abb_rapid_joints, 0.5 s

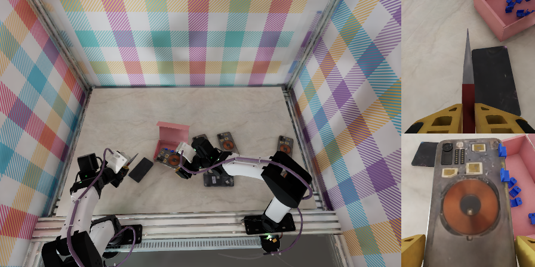R joints 46 96 49 4 -15 -7, 261 35 84, 28 68 -68, 89 -45 -9, 72. L joints 13 57 25 -22 30 47, 256 281 90, 60 -37 -71, -63 -76 -14, 9. Camera -123 7 965, 51 -6 -86, -8 -100 2
T_ROB_R: MoveAbsJ [46.5,96.5,48.6,3.8,-15.3,-6.9], vmax, fine, tool0;
T_ROB_R: g_MoveTo 72.4;
T_ROB_L: MoveAbsJ [13.2,56.8,24.5,-21.6,29.7,46.6], vmax, fine, tool0;
T_ROB_L: g_MoveTo 8.9;

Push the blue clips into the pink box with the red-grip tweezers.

T_ROB_R: MoveAbsJ [46.3,98.4,48.7,5.8,-15.7,-7.3], vmax, fine, tool0;
T_ROB_R: g_MoveTo 54.5;
T_ROB_L: MoveAbsJ [4.2,69.5,51.7,-50.1,22.5,66.7], vmax, fine, tool0;
T_ROB_L: g_MoveTo 0.0;
